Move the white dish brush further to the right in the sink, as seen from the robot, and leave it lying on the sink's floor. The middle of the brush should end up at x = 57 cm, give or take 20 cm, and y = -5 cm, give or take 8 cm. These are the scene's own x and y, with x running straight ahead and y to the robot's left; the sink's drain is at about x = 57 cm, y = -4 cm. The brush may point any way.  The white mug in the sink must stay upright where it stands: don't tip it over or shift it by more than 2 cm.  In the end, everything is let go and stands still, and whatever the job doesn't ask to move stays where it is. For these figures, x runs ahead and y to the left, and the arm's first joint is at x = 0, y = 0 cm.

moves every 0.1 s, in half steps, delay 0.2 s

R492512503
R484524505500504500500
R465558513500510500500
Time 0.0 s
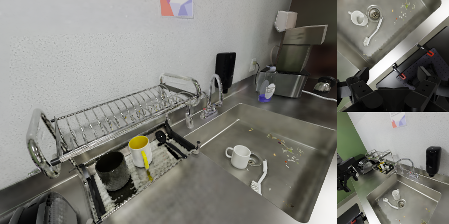C529 R638535340501600498600499492085

R448590519500516500500
R426630525500526500494
R410660528500536500494
R400684531500544500487
R396698532500552500487
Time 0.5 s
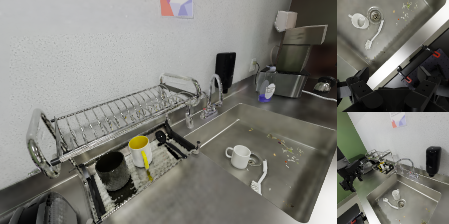C529 R631547344500600499599500484085

R398706529500556500483
R400712527500560500485
R406716525500562500481
R412718522500562500484
R419722519500560500482
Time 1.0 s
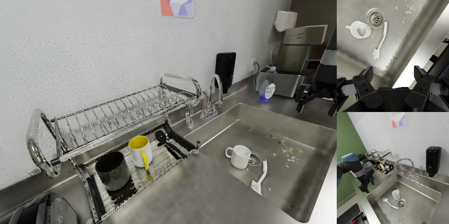C529 R617573349500600499591500459070

R425724517500558500485
R433726514500552498487
R441728511500548498490
R453722508500536498494
R462714505500526500500
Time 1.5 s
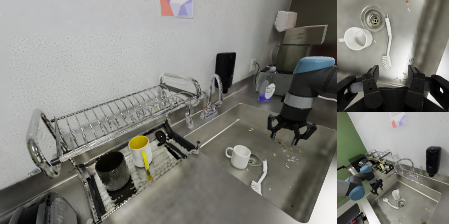C529 R604609354500600500573500432050

R474688502500516500500
R482664500500508500500
R490626497
R496596496
R498562496
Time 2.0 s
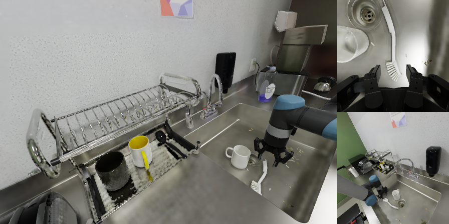C529 R599638355500600500565501424046

R500538496
R500522496
R502512496
R502506496
R502504496
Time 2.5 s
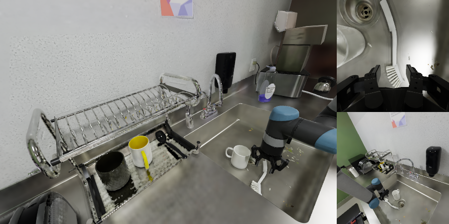C529 R599645355500600500565501424046

hold
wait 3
R500512498
R500526496
R500562496
R500594496
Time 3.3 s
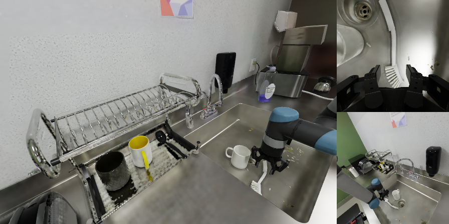C529 R599646355500600500565500424046

R500606498
R500610500
R500592500
R498572502
R498550502
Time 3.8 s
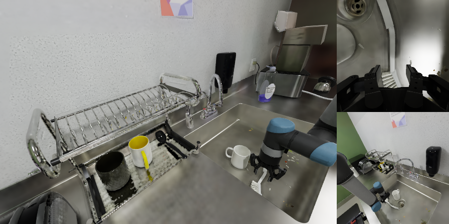C529 R599659354500600500565500424046

R498534504
R498520504
R498512504
R498506504500500500460
R498502504500500500460
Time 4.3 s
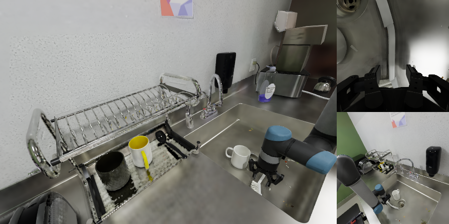C529 R599666354500600500565500424046

R498500504500500500460
hold
R498500502500500500464
R500500502500500500478
R500498500500500500489
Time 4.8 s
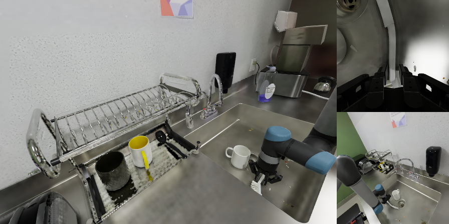C529 R599667354500600500565500424011

R500496500500500500489
R500496500500500500489
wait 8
R500488500
R500474500
R517448514
R537424529
R569430556
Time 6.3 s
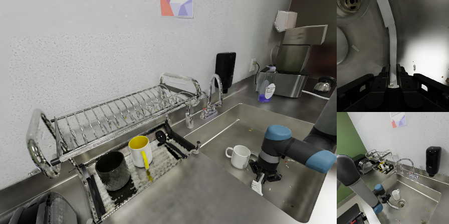C529 R599664354500600500565500424011

R595442578
R613474590
R619502596
R600532579
R576556561
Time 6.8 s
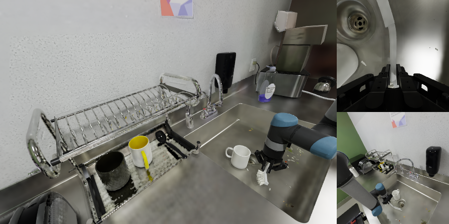C529 R611656364500600500565500424011

R550560538
R530558523
R517544512
R509534507
R504522504
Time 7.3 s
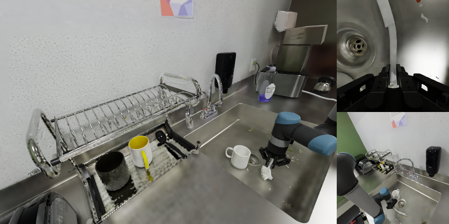C529 R620663371500600500565500424011

R502514502
R502510502
R502508502
R502506502
R502506502
